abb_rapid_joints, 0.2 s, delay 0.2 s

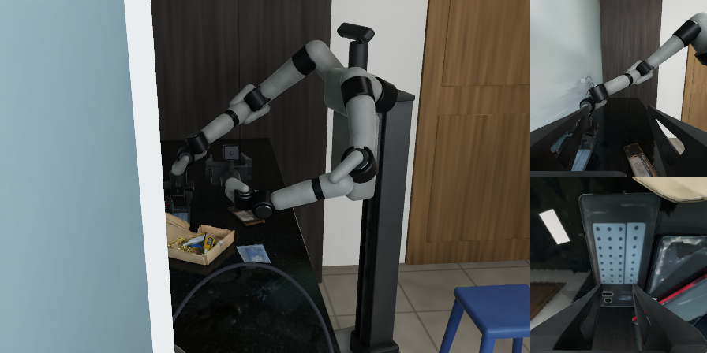R joints -45 23 -53 -66 -20 41 -66, 534 -193 16, 0 0 -100, 97 -26 -1, 46. L joints -25 41 -43 -88 66 -25 -81, 429 22 254, -18 -92 33, -98 19 -1, 89. Camera 935 1691 827, -33 -88 -34, -94 35 0
T_ROB_R: MoveAbsJ [-45.4,23.5,-52.6,-66.1,-19.8,40.7,-66.5], vmax, fine, tool0;
T_ROB_R: g_MoveTo 45.9;
T_ROB_L: MoveAbsJ [-24.6,41.3,-42.6,-87.7,65.8,-25.2,-81.2], vmax, fine, tool0;
T_ROB_L: g_MoveTo 88.8;

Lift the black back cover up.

T_ROB_R: MoveAbsJ [-44.8,23.2,-52.5,-65.8,-20.0,40.2,-65.9], vmax, fine, tool0;
T_ROB_R: g_MoveTo 46.2;
T_ROB_L: g_MoveTo 89.6;
